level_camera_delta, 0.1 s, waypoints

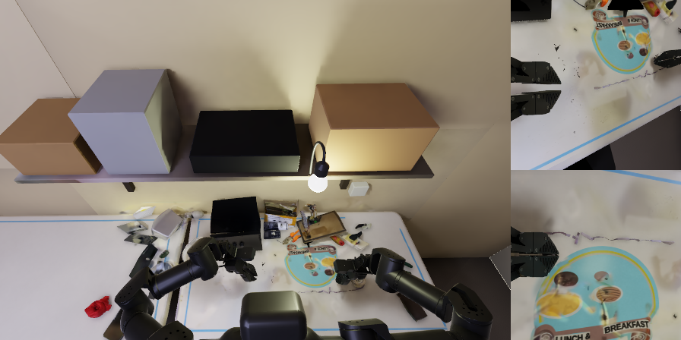R 380 1221 394, -24 97 0, -5 -1 100, 1. L -24 1144 387, 49 86 -11, -22 0 -97, 11. Camera 1256, -1 75 67, 100 1 0

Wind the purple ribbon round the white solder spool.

R517501450499499499499 L501500499500500500501
